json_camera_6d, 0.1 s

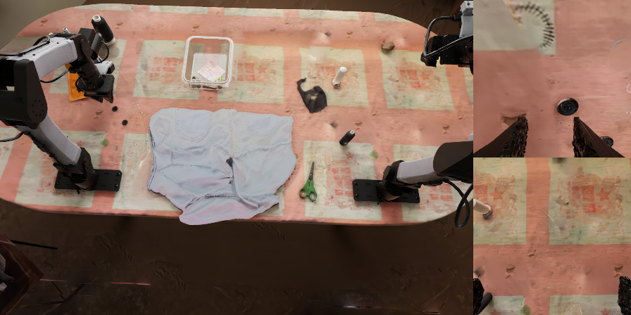R 525 -254 800, 3 -13 99, 100 5 -2, 94. L -436 -196 1050, 1 41 91, 100 6 -3, 34. Camera 962, 0 -35 -94
{"right": {"position": [0.525, -0.254, 0.800], "rotation": [0.043, -0.991, -0.128, 0.999, 0.046, -0.020], "gripper": 0.094}, "left": {"position": [-0.436, -0.196, 1.050], "rotation": [0.063, -0.910, 0.410, 0.998, 0.055, -0.031], "gripper": 0.034}}

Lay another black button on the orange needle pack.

{"right": {"position": [0.525, -0.254, 0.800], "rotation": [0.042, -0.991, -0.128, 0.999, 0.045, -0.020], "gripper": 0.094}, "left": {"position": [-0.424, -0.186, 1.050], "rotation": [0.057, -0.928, 0.369, 0.998, 0.049, -0.031], "gripper": 0.035}}
